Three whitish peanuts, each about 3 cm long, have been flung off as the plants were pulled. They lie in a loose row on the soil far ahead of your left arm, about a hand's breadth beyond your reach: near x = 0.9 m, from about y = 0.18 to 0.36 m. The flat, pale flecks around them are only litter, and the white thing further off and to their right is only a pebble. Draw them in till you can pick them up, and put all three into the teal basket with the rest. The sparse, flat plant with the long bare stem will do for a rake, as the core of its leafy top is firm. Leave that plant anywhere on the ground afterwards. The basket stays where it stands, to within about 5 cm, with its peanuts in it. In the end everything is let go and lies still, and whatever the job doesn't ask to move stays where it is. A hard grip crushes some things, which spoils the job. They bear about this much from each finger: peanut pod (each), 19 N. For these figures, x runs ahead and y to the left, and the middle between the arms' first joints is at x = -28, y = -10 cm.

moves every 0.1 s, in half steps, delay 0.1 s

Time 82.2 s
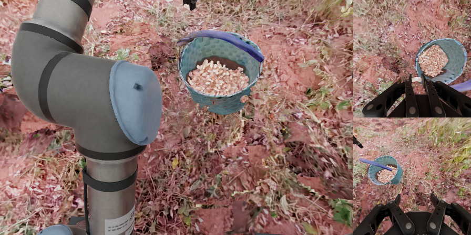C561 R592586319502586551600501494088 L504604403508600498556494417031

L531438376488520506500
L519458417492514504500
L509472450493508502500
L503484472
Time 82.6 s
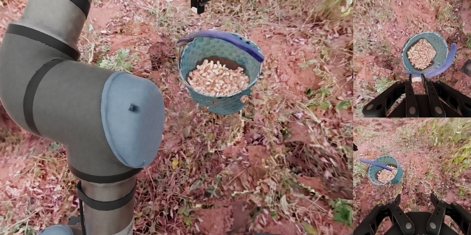C561 R592586319502586551600501494088 L508598390505600492549491414031

L501488486
L500492493
L501496496
hold
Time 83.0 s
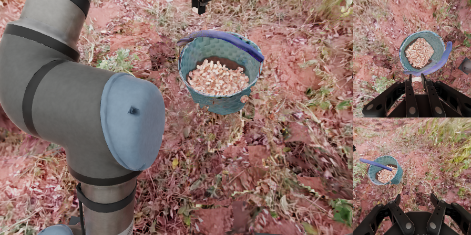C561 R592586319502586551600501494088 L508596388505599491549490413031

hold
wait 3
L505518506
L523562517
L546626529
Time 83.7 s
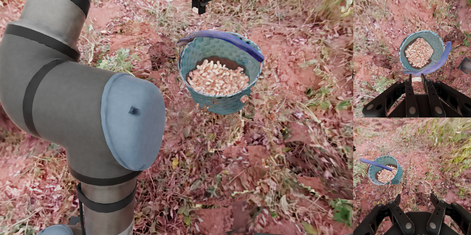C561 R592586319502586551600501494088 L509597388505599491549490413031

L570698534
L586760528499498502500
L571718518
L572740500
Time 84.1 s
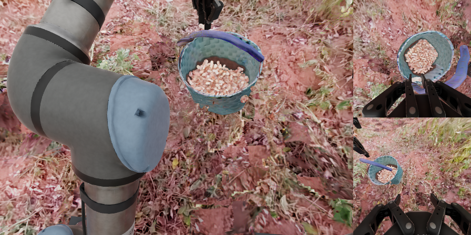C561 R592586319502586551600501494088 L517621392505599491549490413031

L565742483497498500500
L558738471
L545700469
L532640474
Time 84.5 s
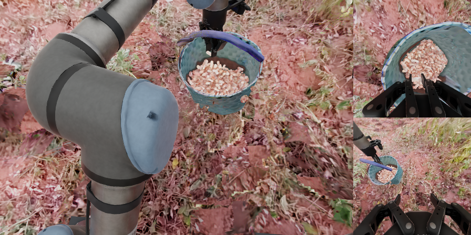C561 R592586319502586551600501494088 L525649391504599490549489414031

L519584481
L510544490
L504522495
L501510498
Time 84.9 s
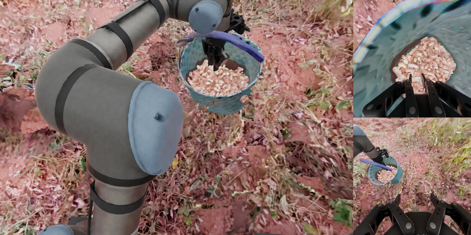C561 R592586319502586551600501494088 L527659388505599490549489414031

L500504500
hold
hold
hold
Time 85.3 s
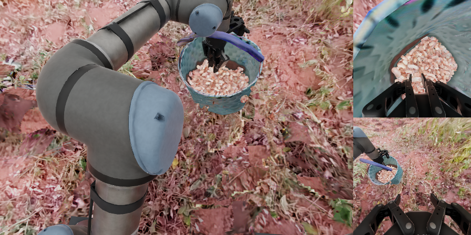C561 R592586319502586551600501494088 L527660388505599490550489414031

hold
hold
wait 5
L500500500500500500510
L500500500500500500510
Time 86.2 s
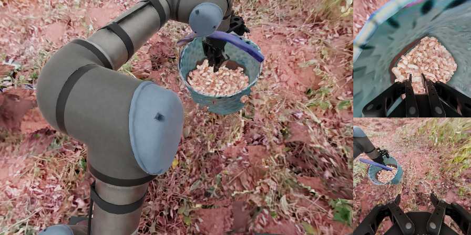C561 R592586319502586551600501494088 L527659388505599489550489414031

L500500500500500500510
L500500500500500500510
hold
hold
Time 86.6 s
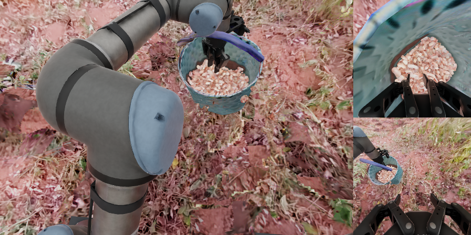C561 R592586319502586551600501494088 L527659388505599489550489414041

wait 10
L505474504
L515408511505496496500
L527324514509490491500
L536248509512486487500
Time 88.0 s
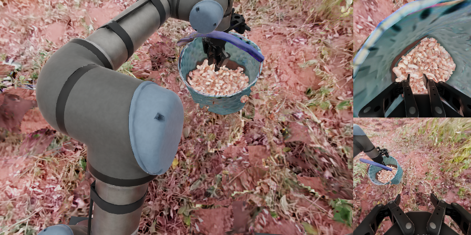C561 R592586319502586551600501494088 L528654389505599490550489414041

L531276505511488488500
L528266493512488487500
L519306484510490490500
L513358485509494491500
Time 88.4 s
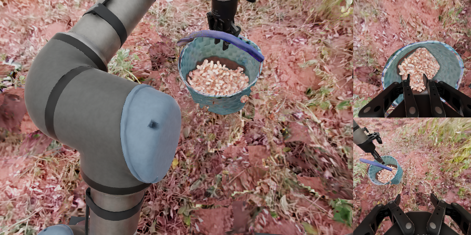C561 R592586319502586551600501494088 L531626390511599495554490417041

L509406487506496495500
L506446492
L504472495
L504484495
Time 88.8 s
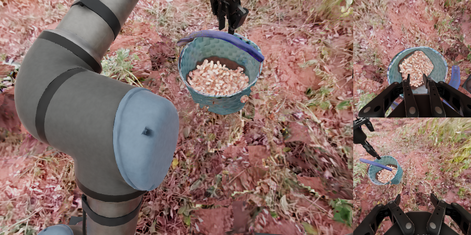C561 R592586319502586551600501494088 L532616389513599498556491417041

L502490497
L502492497
L501496498
hold
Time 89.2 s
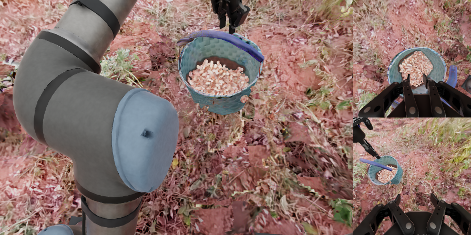C561 R592586319502586551600501494088 L532614389513599498556491417041

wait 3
L494508515500498500500
L476528559504492495500
L445556629507482490500
L402594711513472485500
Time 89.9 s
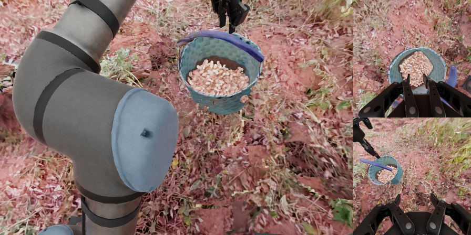C561 R592586319502586551600501494088 L531615392514599500557492418041

L410584687512474487500
L366610741517468483500
L391588683514474488500
L334618738520466483500
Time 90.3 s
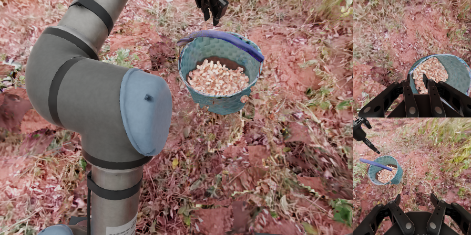C561 R592586319502586551600501494088 L519626417520598508566492425041

L364594683515474486500
L293628735522464484500
L333602680517472487500
L370580633511480491500
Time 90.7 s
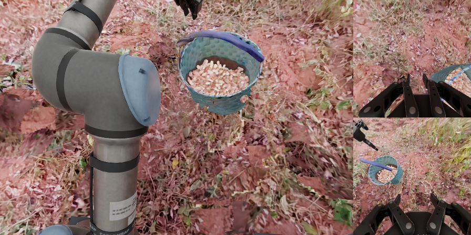C561 R592586319502586551600501494088 L500638443525595518574493433041

L304610669518472489500
L343588630514478491500
L246630681524466488500
L291606640520472490500
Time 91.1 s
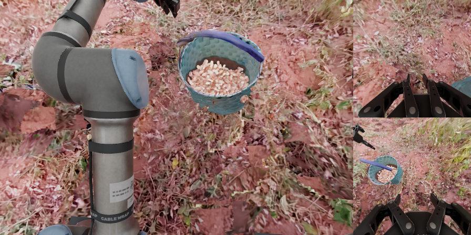C561 R592586319502586551600501494088 L480649460526593527580494441041

L337582604515478493500
L268610620521472491500
L318588590516478495500
L227624612524470491500
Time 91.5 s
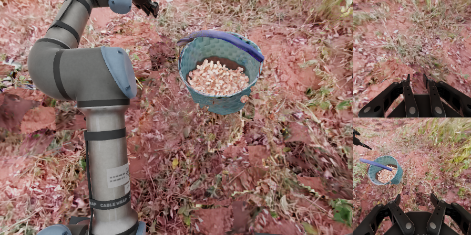C561 R592586319502586551600501494088 L455660476526589538586496450041

L280600584519476494500
L217626588525470493500
L279598561518476496500
L238614556521472495500
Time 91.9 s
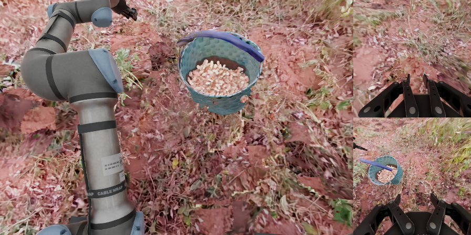C561 R592586319502586551600501494088 L426673487524584549591498459041

L302588536515480496500
L278598529518478496500
L287594517517478497500
L316582511516482499500
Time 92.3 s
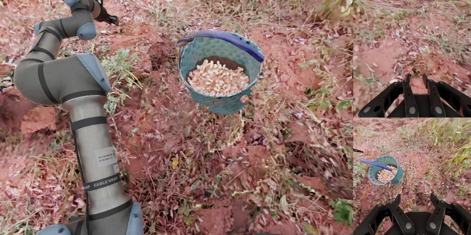C561 R592586319502586551600501494088 L400683492520580557595499468041

L365562505511486498500
L417542501507492500500
L456526500
L477516498
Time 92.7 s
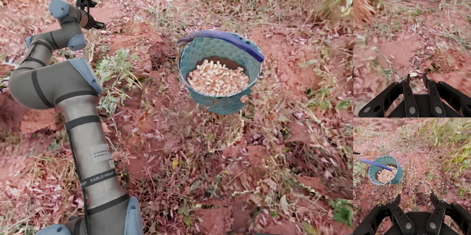C561 R592586319502586551600501494088 L385690492517577562596500473041

L488512499
L491510499
L496512499
L498508499
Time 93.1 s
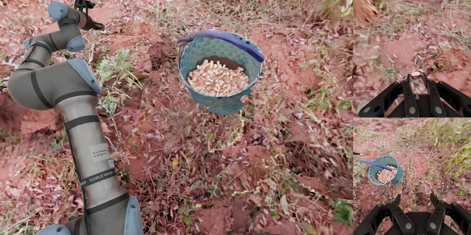C561 R592586319502586551600501494088 L383691492517577562596500473041

L500504500
hold
hold
hold
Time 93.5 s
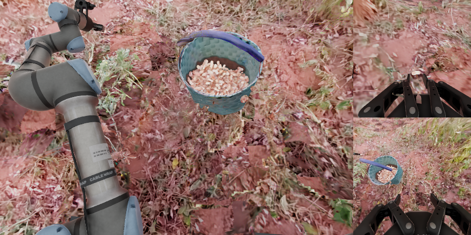C561 R592586319502586551600501494088 L383691492517577562596500473041

L504504508495488504508
L507512518489476509508
L510516520486472509508
L512524524489478509508
L509528524491484506500
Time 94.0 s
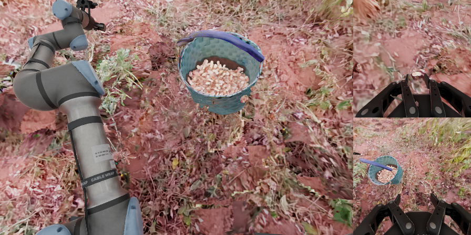C561 R592586319502586551600501494088 L384693494509580560598502482049

L508528523495492504500
L506526519
L507522515
L505518511
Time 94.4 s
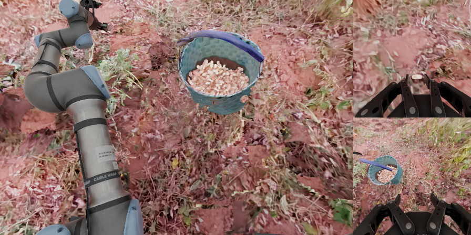C561 R592586319502586551600501494088 L384696497506581558599503485049

L504514508
L504512505
L504508505
L503506502500500500483
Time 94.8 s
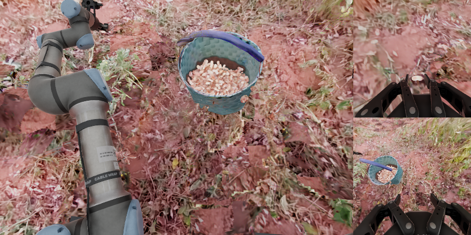C561 R592586319502586551600501494088 L384697498506581558599504485049

L503504502500500500483
L503502500500500500483
L503502500
hold
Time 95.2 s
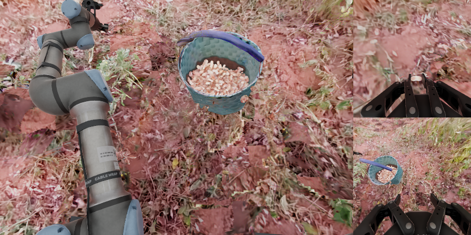C561 R592586319502586551600501494088 L385698498506581558599504485033

hold
hold
hold
hold
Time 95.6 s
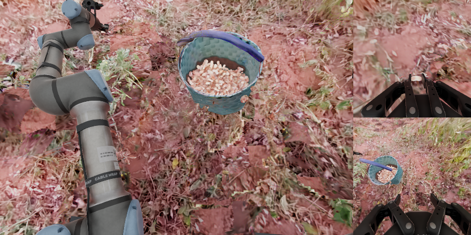C561 R592586319502586551600501494088 L385698498506581558599504485033

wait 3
L499488494
L498478489
L499468484
L497458480
L494448481
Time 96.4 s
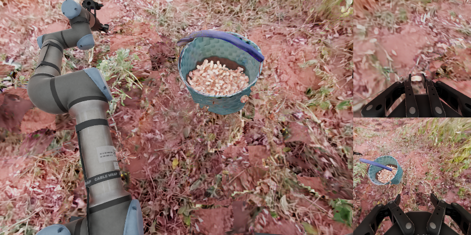C561 R592586319502586551600501494088 L385697497506581558599503485033

L493444480
L492456484
L494466488
L495476494
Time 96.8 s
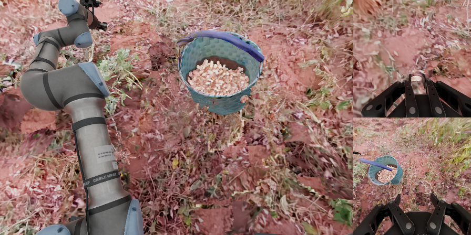C561 R592586319502586551600501494088 L385692494506581558599503485033

L494482498
L496486499
L494488501
L496488502
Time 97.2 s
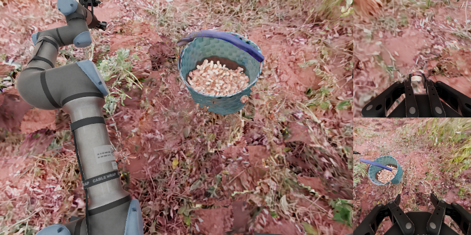C561 R592586319502586551600501494088 L385691494506581558599503485033

L496492502
L499494502
hold
hold
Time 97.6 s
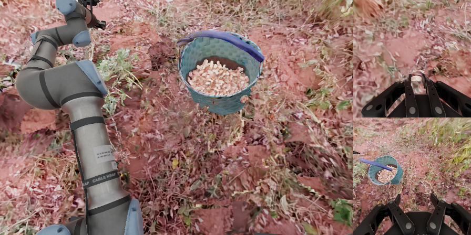C561 R592586319502586551600501494088 L384690494506581558599504485033

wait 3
L501504498
L501504498
L501504498
hold
hold
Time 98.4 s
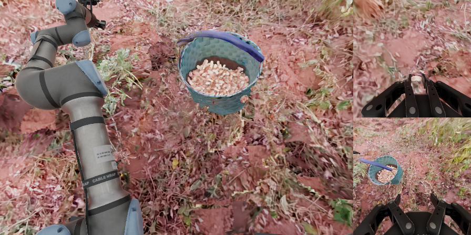C561 R592586319502586551600501494088 L384690494506581558599504485033

hold
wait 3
L509494501
L537486500496506502500
L580472496490514503500
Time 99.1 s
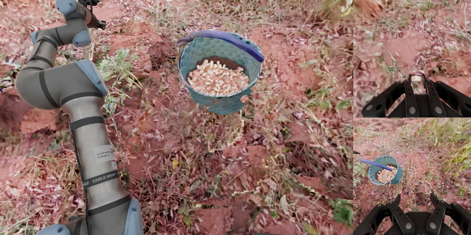C561 R592586319502586551600501494088 L385690494506581558599504485033

L631454487484526505500
L687432475480538507500
L737412458473548510500
L697426461479540509500
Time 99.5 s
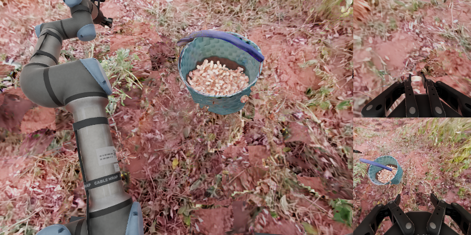C561 R592586319502586551600501494088 L402684492510585552596504473033

L729412442476548509500
L757398416472556512500
L710416426479546509500
L744398396475554511500
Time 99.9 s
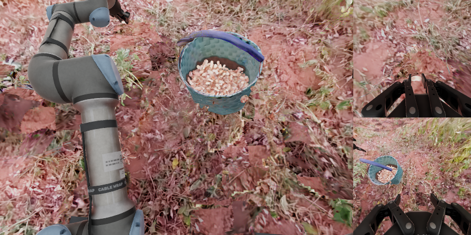C561 R592586319502586551600501494088 L430673485516590539588504454033

L680422416481540509500
L718404382475552511500
L666428406480540507500
L705404365475552511500
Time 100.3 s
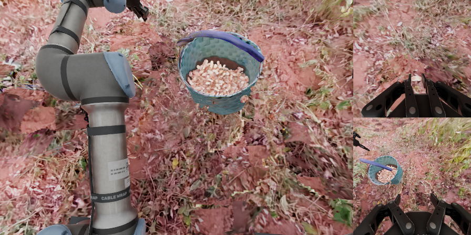C561 R592586319502586551600501494088 L455663473519594527578503437033

L656422391481540509500
L693400349476552509500
L646422379482540507500
L678400335477552508500
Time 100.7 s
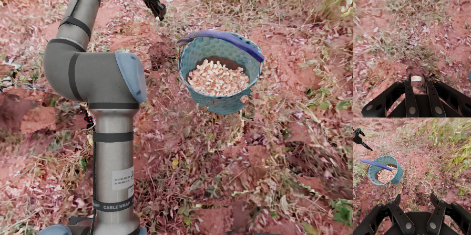C561 R592586319502586551600501494088 L476652458519597515564499423033

L633422369482540507500
L658402325479552509500
L670384292475560511500
L636404324479550509500
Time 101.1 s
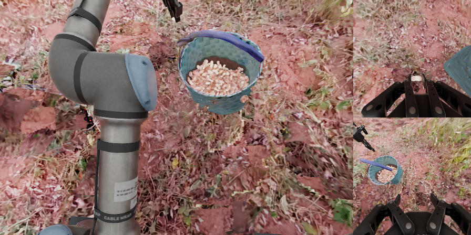C561 R592586319502586551600501494088 L495641440518598503548494413033

L639392300476554509500
L629390287476554509500
L597414330481542506500
L592412324481544506500
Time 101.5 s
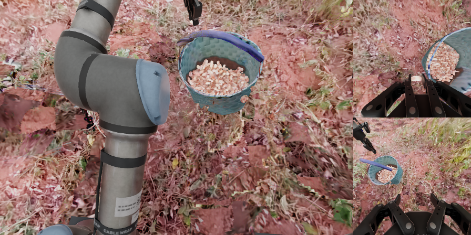C561 R592586319502586551600501494088 L512628416513599490528486405033

L576418335482540507500
L565426347484536505500
L550440378486530505500
L531458416490520503500
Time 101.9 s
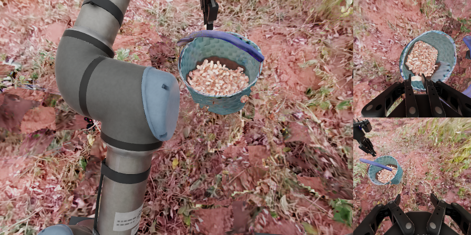C561 R592586319502586551600501494088 L521619397509598481513480403033

L519476450496512502500
L509488474497506500500
L504494488
L502498494
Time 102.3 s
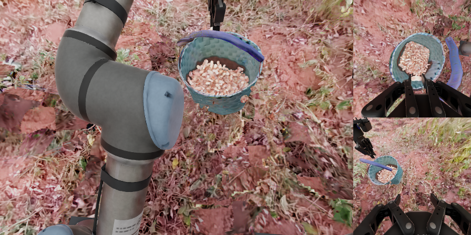C561 R592586319502586551600501494088 L523616391507598479508478403033

hold
hold
hold
hold
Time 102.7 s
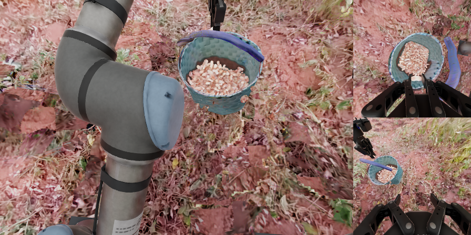C561 R592586319502586551600501494088 L523615391507597478508478403033

hold
L500504500
L499504502
L499506502
L502514501
L508538503500504497500
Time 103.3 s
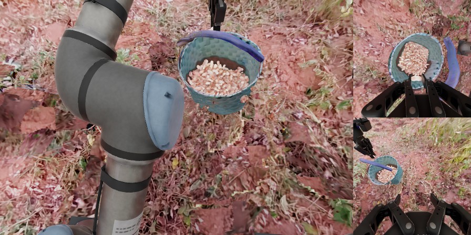C561 R592586319502586551600501494088 L523616391507597478508478403033

L516574502498510496500
L522612497498516493500
L528644486499520492500
L527672473498524489500
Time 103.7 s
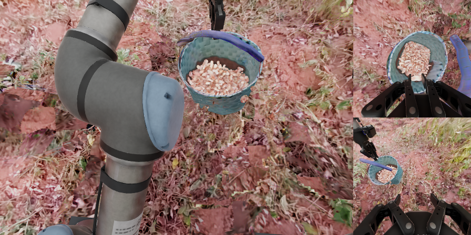C561 R592586319502586551600501494088 L525627391508597477503476403033

L524686458499524487500
L519684444499524487500
L512662439498522489500
L506624448499516492500
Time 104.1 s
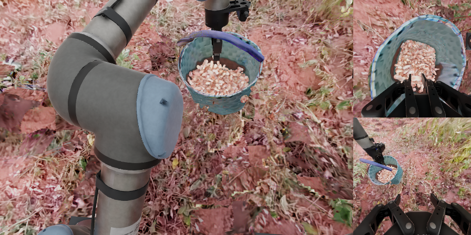C561 R592586319502586551600501494088 L528649386510596475493476403033

L504580461499510494500
L502542477501506496500
L502518487
L502504494
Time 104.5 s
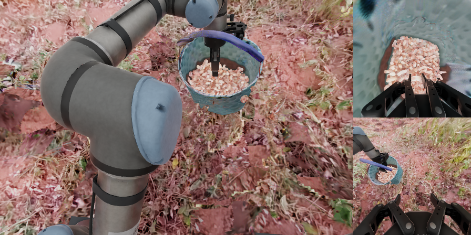C561 R592586319502586551600501494088 L528660382511596474488475404033

L500496497
L501494498
L500492500
L500494500
